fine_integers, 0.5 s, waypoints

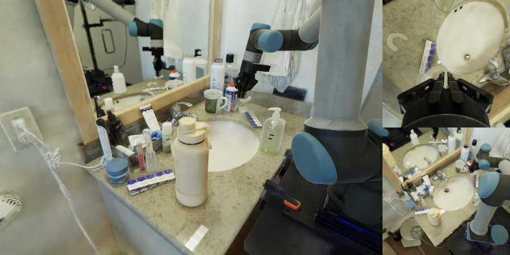R 504 -286 128, 9 17 -98, 51 84 19, 8. Camera 121 582 499, 53 -67 -51, -79 -62 0
50377,-28636,12831,8283,29687,2898,825

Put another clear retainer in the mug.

64914,-26365,18808,13911,23134,4970,18
